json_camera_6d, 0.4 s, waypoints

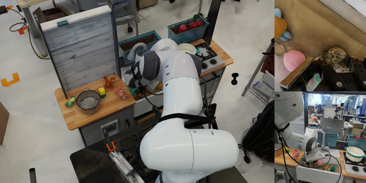R 31 15 1523, 0 61 79, -51 68 -53, 38. Camera 1140, 0 -61 -79
{"arm": {"position": [0.031, 0.015, 1.523], "rotation": [0.860, 0.402, -0.314, -0.511, 0.681, -0.525], "gripper": 0.038}}

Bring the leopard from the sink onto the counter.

{"arm": {"position": [-0.008, -0.042, 1.386], "rotation": [0.816, 0.482, -0.319, -0.578, 0.664, -0.475], "gripper": 0.000}}
